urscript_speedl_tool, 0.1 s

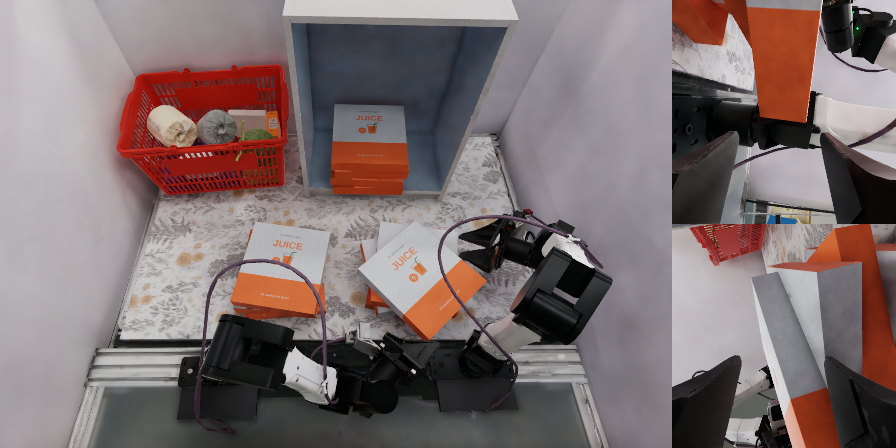R 323 818 434, -77 31 56, 23 95 -22, 68. L 199 839 184, 67 15 73, 10 -99 11, 69. Camera 962, 0 86 52, 100 0 0

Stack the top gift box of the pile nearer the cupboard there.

speedl(in_tool([-0.003, 0.004, 0.001, -0.05, 0.01, 0.03]), a=5) # right
rq_move(51) # right
speedl(in_tool([0.000, 0.004, 0.000, 0.00, 0.00, 0.00]), a=5) # left
rq_move(52) # left
